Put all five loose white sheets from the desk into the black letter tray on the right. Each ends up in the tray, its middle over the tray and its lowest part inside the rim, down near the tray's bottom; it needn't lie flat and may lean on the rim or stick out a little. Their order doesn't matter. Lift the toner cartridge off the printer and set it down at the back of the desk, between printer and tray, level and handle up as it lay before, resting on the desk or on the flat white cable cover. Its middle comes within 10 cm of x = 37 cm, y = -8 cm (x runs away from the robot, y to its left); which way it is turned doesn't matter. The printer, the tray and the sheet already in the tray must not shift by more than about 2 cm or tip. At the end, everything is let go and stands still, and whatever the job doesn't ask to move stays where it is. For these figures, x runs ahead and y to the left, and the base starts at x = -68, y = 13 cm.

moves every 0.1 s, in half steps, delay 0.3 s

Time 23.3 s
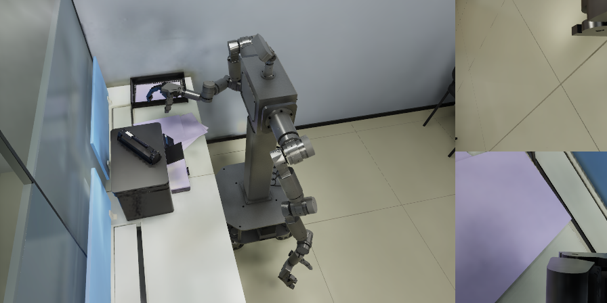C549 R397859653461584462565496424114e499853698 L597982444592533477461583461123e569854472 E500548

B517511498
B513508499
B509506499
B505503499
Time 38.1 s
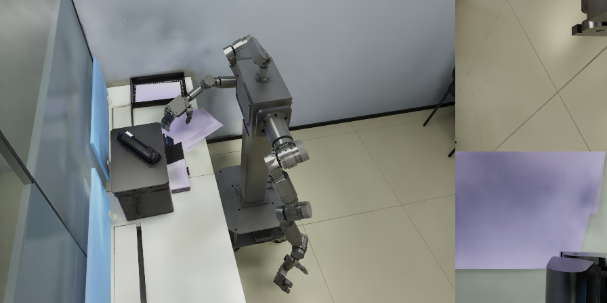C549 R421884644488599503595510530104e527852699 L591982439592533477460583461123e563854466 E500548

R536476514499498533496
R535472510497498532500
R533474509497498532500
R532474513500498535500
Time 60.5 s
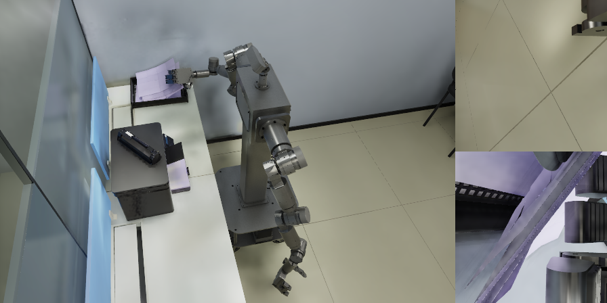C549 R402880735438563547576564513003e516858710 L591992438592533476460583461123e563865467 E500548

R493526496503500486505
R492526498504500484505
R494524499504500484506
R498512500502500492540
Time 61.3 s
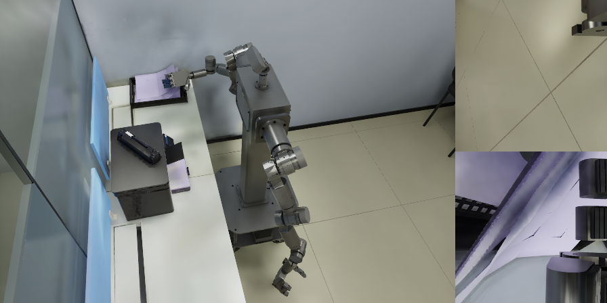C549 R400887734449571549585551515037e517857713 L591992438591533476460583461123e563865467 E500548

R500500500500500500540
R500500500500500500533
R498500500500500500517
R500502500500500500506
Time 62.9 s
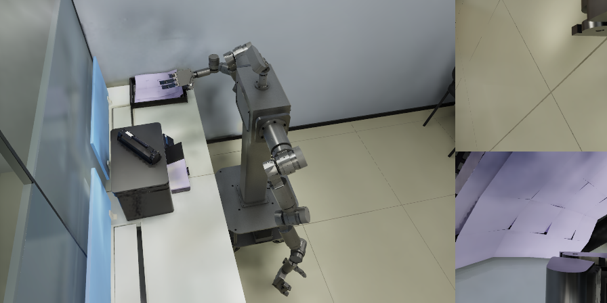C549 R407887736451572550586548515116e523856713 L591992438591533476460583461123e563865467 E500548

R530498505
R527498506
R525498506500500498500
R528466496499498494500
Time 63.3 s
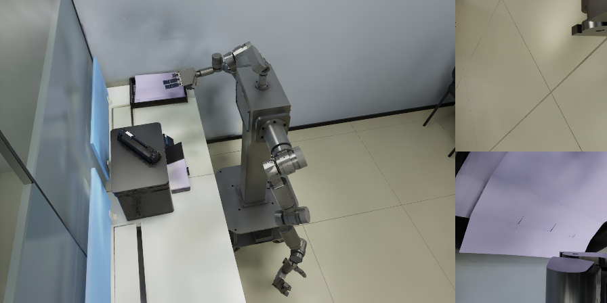C549 R413886737453573550587546515116e529855713 L591992438591533476460583461123e563865467 E500548

R532432487496494489500
R534420485497494487500
R534420485499494487500
R534420485498494489500
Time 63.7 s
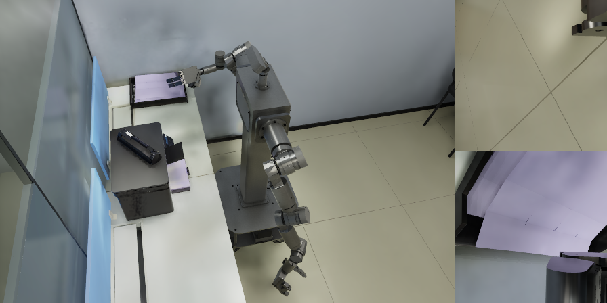C549 R419881736455575548589543516116e534852715 L591992438591533476460583461123e563865467 E500548

R534420485496492489500
R520456492499496494500
R504490499
hold
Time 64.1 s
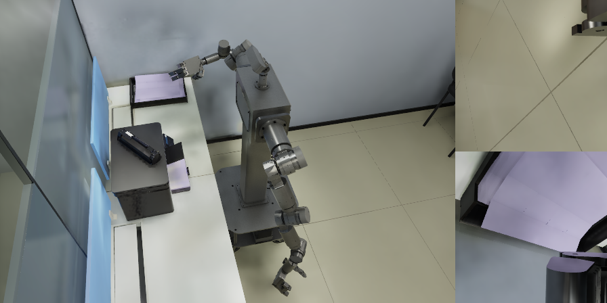C549 R427862733461582542592535518116e543844722 L591992438591533476460583461123e563865467 E500548

hold
hold
hold
hold
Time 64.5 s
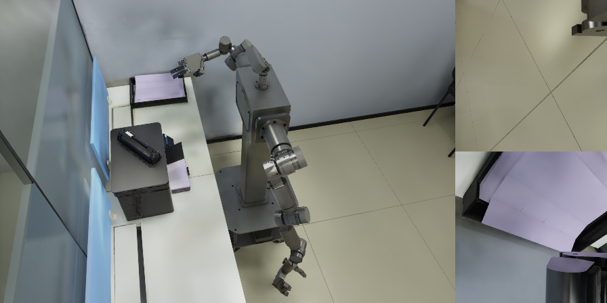C549 R428860732461581542592535519116e544841724 L591992438591533476460583461123e562865467 E500548

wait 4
B505501500
B509501500
B514501500
B517501500
B518501500
B519501500
B518501500
B519501500
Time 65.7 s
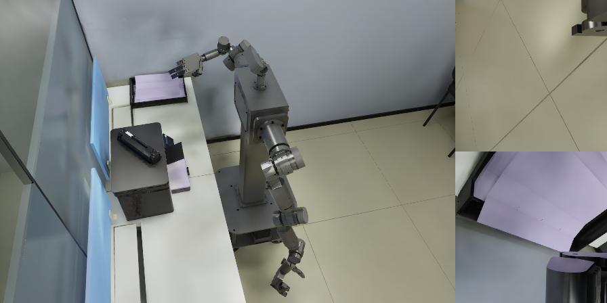C549 R424860731461581542592535519116e542841723 L587992437591533476460583461123e560865466 E500548

B518500500
B518500500
B518500500
B519500500
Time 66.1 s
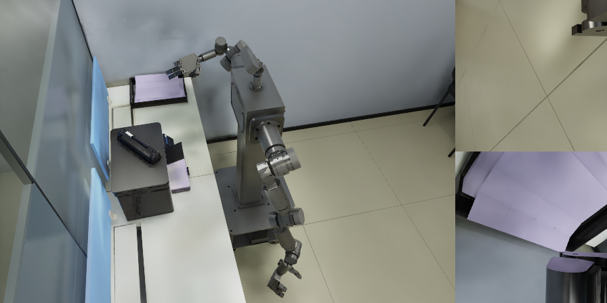C549 R420860730461581542592535519116e537841722 L583992436591533476460583461123e555865465 E500548

B519500500
B519499500
B519499500
B514499500
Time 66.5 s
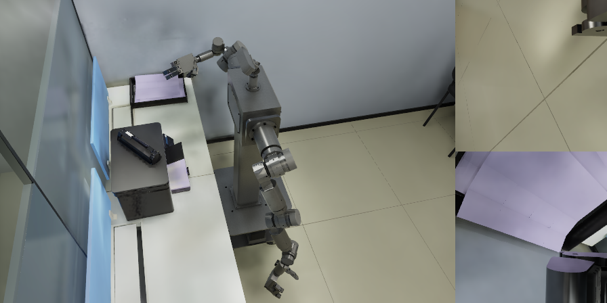C549 R416860729460581542592535519116e533841721 L579992435591533476460583461123e551865463 E500548

B509499500
hold
hold
hold
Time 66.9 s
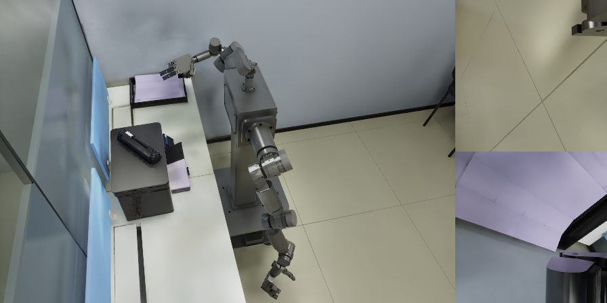C549 R412860728460581542592535519116e529841720 L575992434591533476460583461123e547865462 E500548

hold
R499504494498498500500e497506497
R495512474494496499500e487522485
R487522448488494499500e477540466
R477528421482490500500e460556448
R465528392478486499500e443568432
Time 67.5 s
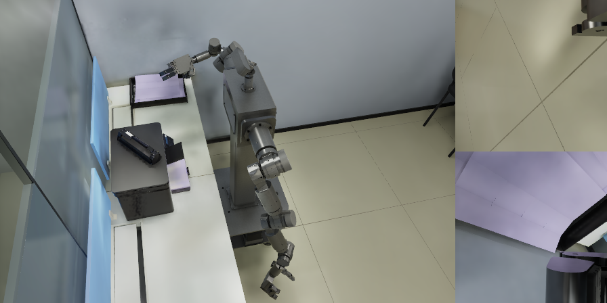C549 R411861727461582542592534519116e528842719 L575992434591533476460583461123e547865462 E500548

R452518364475482501500e426570416
R443498344475478503500e409566404
R434472328476474505500e392554394
R431444321478472507500e383536390
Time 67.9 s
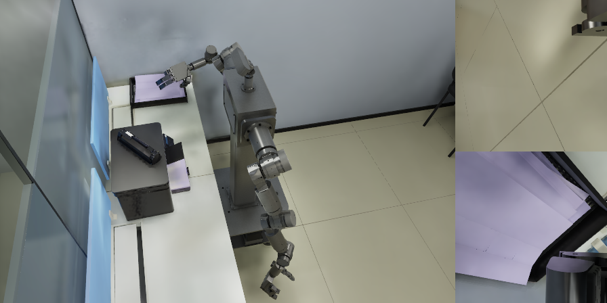C549 R404867704459588523590537523117e515855704 L574992434591533476460583461123e547865462 E500548

R436418320479470510500e378518387
R444398330485470513500e379498389
R454386346489474514500e390482398
R467386370491478512500e405470409
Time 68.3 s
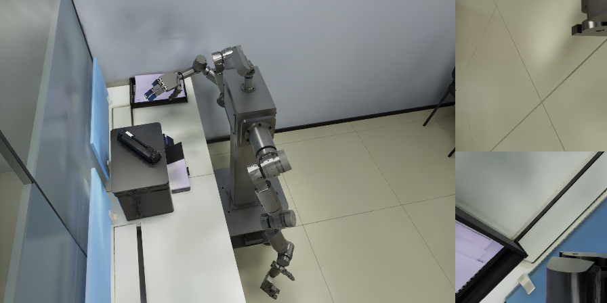C549 R391857666453588498583545534117e493863683 L574992434591533476460583461123e547865462 E500548

R480396395493482513500e422466425
R490418426495486511500e445470445
R495450458499492506500e468480468
R498480483e486492489
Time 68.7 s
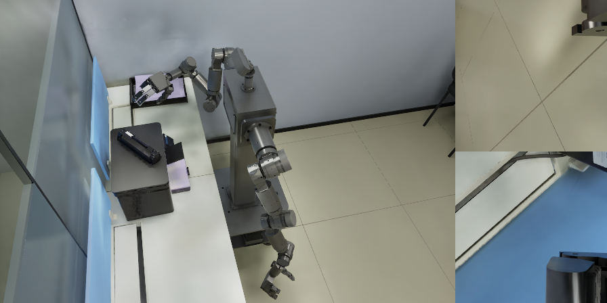C549 R384834637447583484571555545117e474859665 L575992434592533476460583461123e547865462 E500548

R500496498
hold
hold
hold
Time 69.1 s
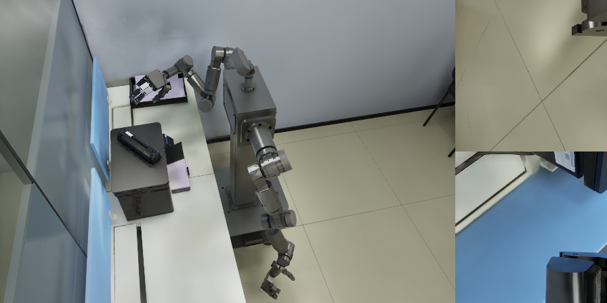C549 R383827632445581481568557547117e467856659 L575992434592533476460583461123e547865462 E500548

R496500489498498498500e495498497
R486494460496490491500e479488491
R479486421494482482500e458476484
R474472386493476478500e442462475
R476462357498470473500e431448468
R487452337508468473500e422430464
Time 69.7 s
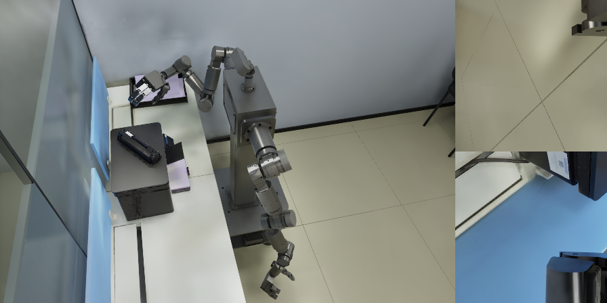C549 R382827626450584477568554549117e464854658 L575992434591533476460583461123e547865462 E500548

R501448328518470475500e423418460
R513450333527474479500e427406459
R519454349536482487500e435398459
R523458370542492495500e447394462
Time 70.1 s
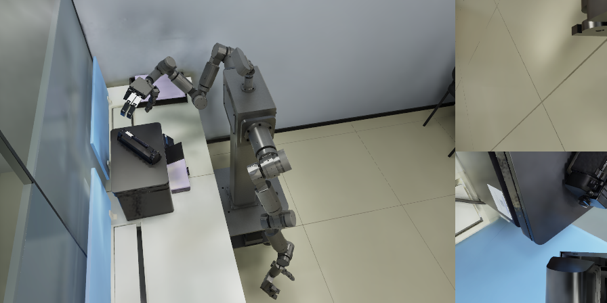C549 R379819595475592471566538565117e451842652 L574992434591533476460583462123e547865462 E500548

R517466397543500501500e461396465
R509470424537506508500e472404469
R502474447530508511500e483420476
R497478467522508511500e492438482
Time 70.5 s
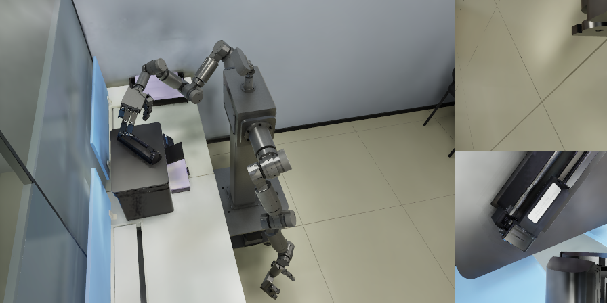C549 R384810562487599499561509579117e438819643 L575992434591533476460583461123e547865462 E500548

R496486483512506509500e496464489
R499494494505502503500e499486496
R500500500
hold
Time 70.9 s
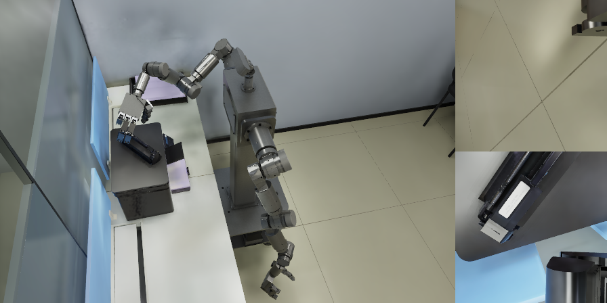C549 R384806554480597516565501576117e435806639 L575992434592533476460583461123e547865462 E500548

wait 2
R500518498e505516497
R500562498e518552494
R504610499e534588493
R510632502e549604492
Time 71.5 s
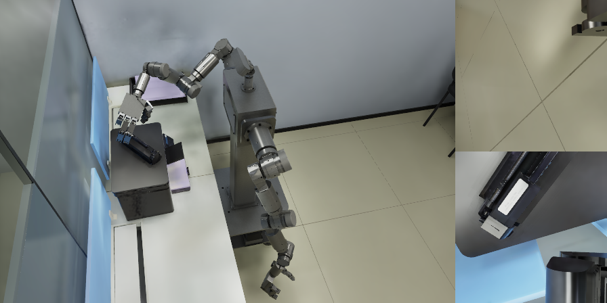C549 R384806554480597516565501576117e436809638 L575992434592533476460583461123e547865462 E500548

R515622505e553592493
R513582505e538560496
R505532503e516524500
R502506500
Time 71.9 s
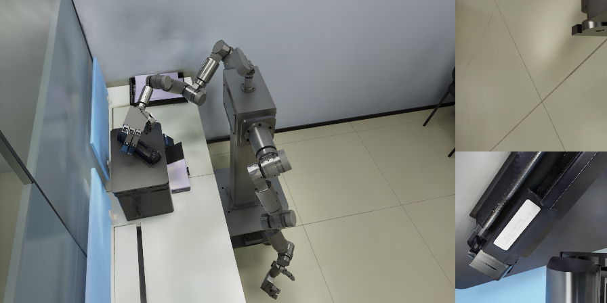C549 R385827554480596517565500576117e441821637 L575992434592533476460583461123e547865462 E500548

hold
hold
hold
hold
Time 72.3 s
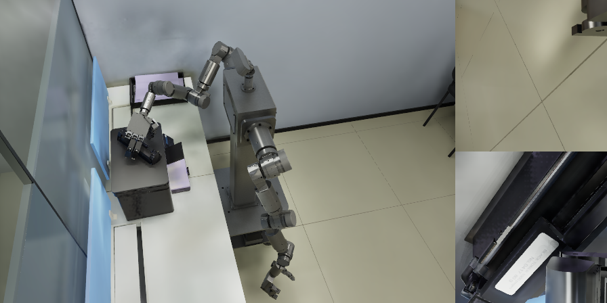C549 R386835554481597517565500576117e446828636 L575992434592533476460583461123e547865462 E500548

R500500500500500500460
R500500500500500500460
R500500500500500500460
R500500500500500500460
R499500504500500500470
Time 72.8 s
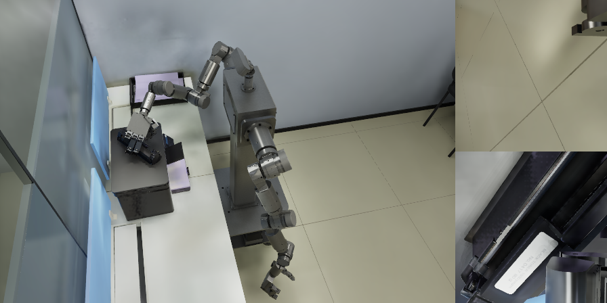C549 R386835554481597517565500576068e446828636 L575992434592533476460583461123e547865462 E500548

R498502502500500500469
R500500502500500502468
hold
R498478502
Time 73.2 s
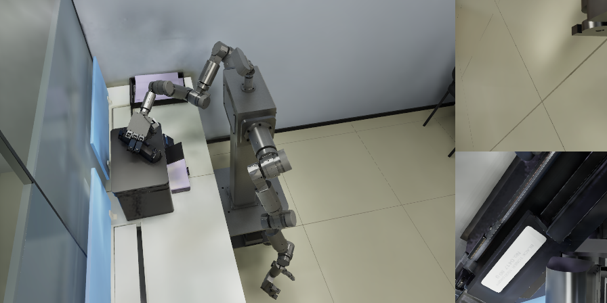C549 R386835555481597517565499576040e446828637 L575992434592533476460583461123e547865462 E500548

R498454502
R494440519
R489440539e463468529
R486440546e460468534
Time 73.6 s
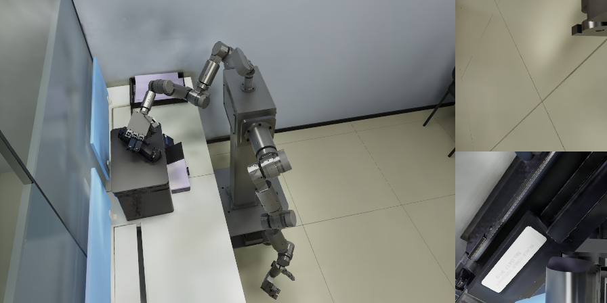C549 R386831556480596517565500576040e444826638 L575992434592533476460583461123e547865462 E500548

R486440546
R492464525
R498488508
R500500500
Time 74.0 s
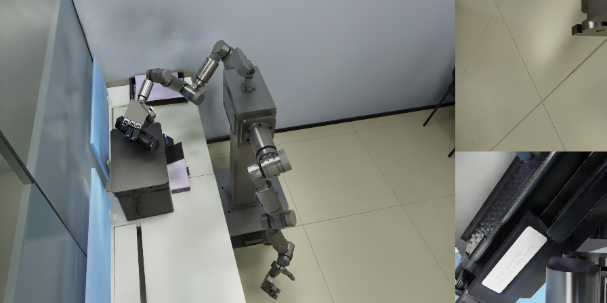C549 R384820563480597517565500576040e439821641 L575992434592533476460583461123e547865462 E500548

hold
hold
hold
hold
